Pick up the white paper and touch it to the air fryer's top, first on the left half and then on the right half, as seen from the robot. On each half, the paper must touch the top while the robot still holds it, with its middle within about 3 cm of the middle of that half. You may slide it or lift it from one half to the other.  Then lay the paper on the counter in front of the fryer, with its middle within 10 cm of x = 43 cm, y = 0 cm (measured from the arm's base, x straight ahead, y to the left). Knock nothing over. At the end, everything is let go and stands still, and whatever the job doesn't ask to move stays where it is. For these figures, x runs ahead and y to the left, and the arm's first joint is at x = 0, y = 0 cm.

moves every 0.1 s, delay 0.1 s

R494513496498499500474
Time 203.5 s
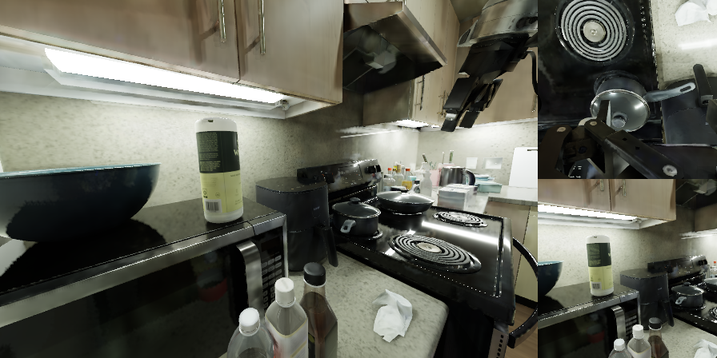C508 R612494356496594533409510459088e643452220

R487526491497498500474
R481537488496497499477
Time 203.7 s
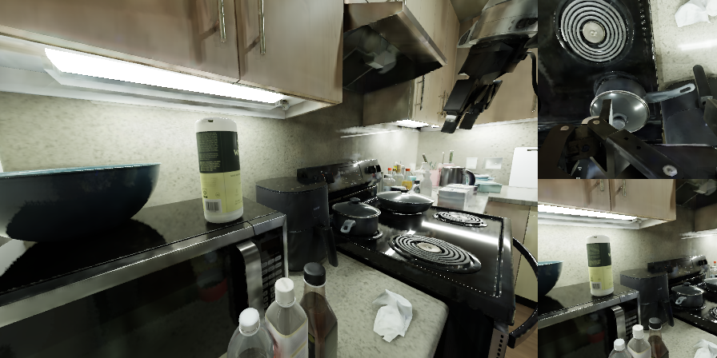C508 R611497355496595531410510458074e643452220

R482530490497497500487
R480531490497498501500
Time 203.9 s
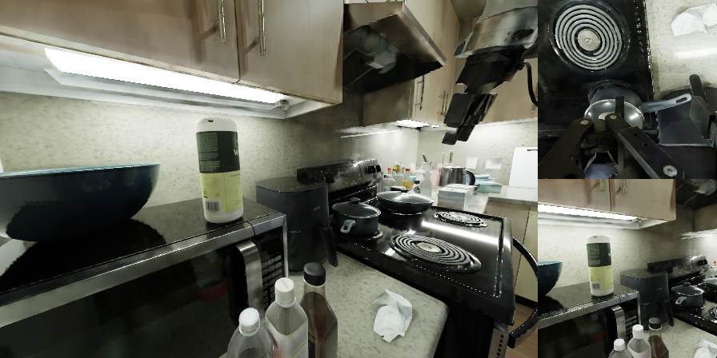C508 R609503353497596528411510456061e643452220

R478532490497498501500
R475537488497498502500
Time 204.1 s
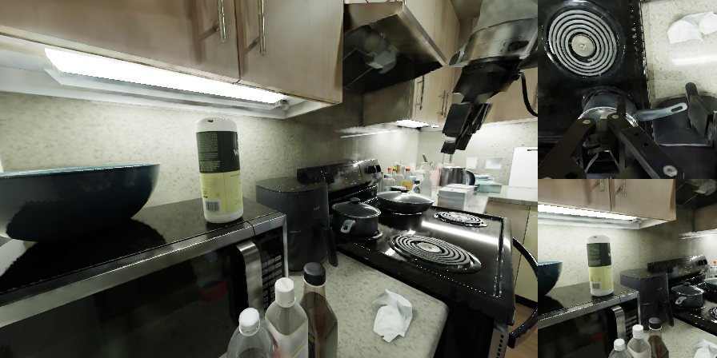C508 R607507352497597526412510454061e644452220

R479529491
R478530491498499502500
